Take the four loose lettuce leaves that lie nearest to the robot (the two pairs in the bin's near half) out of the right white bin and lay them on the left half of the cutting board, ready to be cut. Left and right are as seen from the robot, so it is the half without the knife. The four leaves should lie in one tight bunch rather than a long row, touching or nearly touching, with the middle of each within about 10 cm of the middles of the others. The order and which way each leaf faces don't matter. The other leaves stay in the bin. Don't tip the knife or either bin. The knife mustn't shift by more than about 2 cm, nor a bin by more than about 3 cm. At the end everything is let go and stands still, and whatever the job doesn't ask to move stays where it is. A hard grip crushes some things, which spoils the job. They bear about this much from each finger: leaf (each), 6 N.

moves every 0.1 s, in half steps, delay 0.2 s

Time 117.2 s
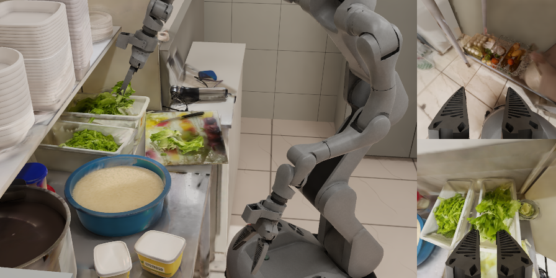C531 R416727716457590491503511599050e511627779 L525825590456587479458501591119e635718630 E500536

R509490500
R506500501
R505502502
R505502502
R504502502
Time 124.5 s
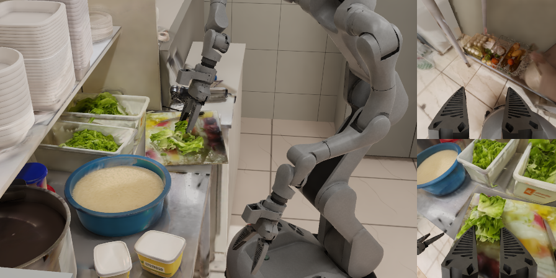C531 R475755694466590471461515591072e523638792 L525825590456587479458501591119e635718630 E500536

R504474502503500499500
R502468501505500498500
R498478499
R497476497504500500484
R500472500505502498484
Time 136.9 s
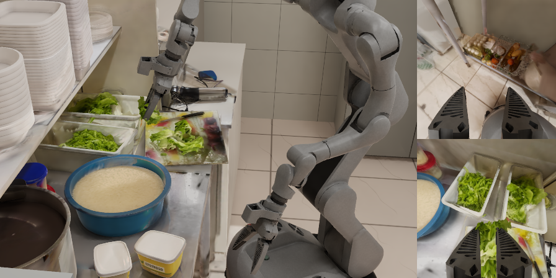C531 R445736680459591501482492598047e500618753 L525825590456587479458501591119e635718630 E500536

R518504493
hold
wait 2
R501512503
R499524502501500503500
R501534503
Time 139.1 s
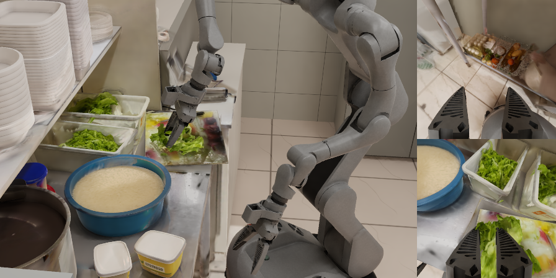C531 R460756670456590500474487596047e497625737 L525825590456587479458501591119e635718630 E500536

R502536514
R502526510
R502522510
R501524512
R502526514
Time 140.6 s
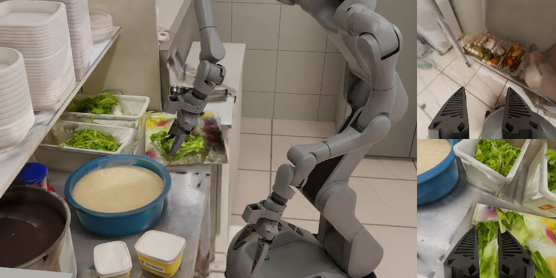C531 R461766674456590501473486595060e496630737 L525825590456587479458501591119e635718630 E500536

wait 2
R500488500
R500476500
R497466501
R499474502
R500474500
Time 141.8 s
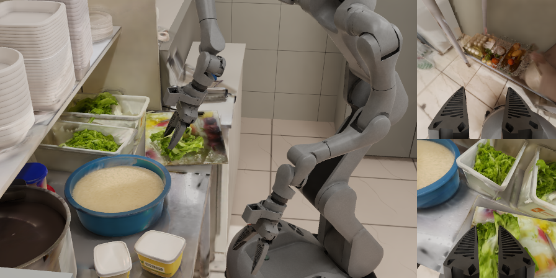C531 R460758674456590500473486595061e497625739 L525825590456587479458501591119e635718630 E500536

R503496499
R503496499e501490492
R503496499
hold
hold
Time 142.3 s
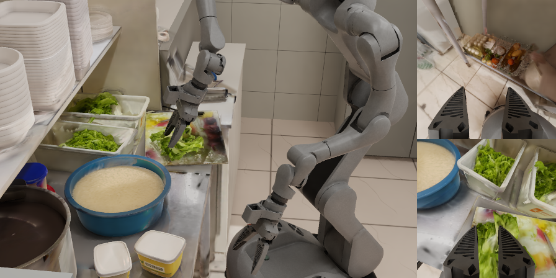C531 R461757674456590500473486595061e497624739 L525825590456587479458501591119e635718630 E500536

hold
hold
hold
hold
R502482501e503488503
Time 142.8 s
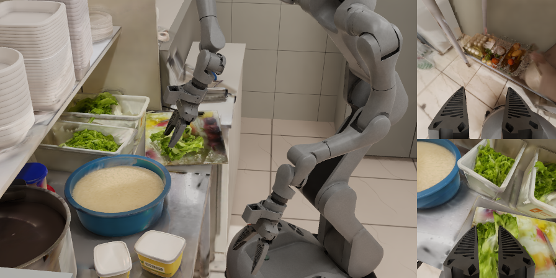C531 R461757674456590501473486595061e498622739 L525825590456587479458501591119e635718630 E500536

R514438504e511456516
R526390509e520424533
R537364510e532408542
R540370509e533416543
R528408506e526444531
R511456500e513476515
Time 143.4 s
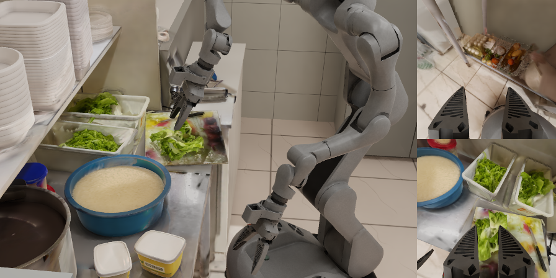C531 R468737677457590501474486596061e501610744 L525825590456587479458501591119e635718630 E500536

R503488499
hold
hold
hold
hold
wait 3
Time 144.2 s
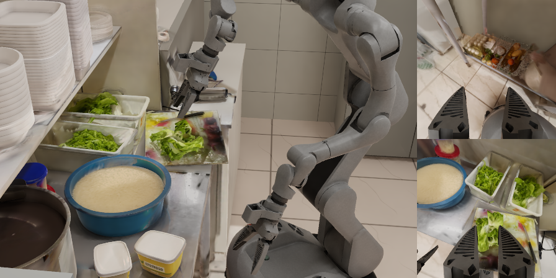C531 R470729677456590501474486595061e504604748 L525825590456587479458501591119e635718630 E500536

hold
hold
hold
hold
hold
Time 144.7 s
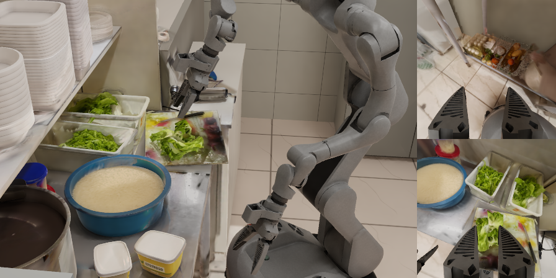C531 R470729677456590501473486595061e504604748 L525825590456587479458501591119e635718630 E500536

hold
hold
hold
hold
hold
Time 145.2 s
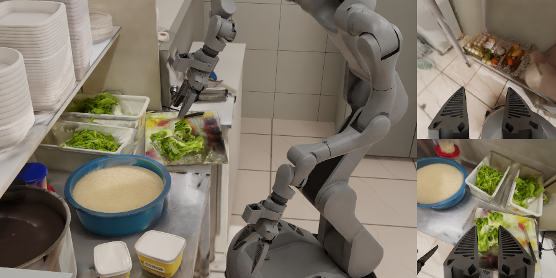C531 R470729677456590501473486595061e504604748 L525825590456587479458501591119e635718630 E500536

done
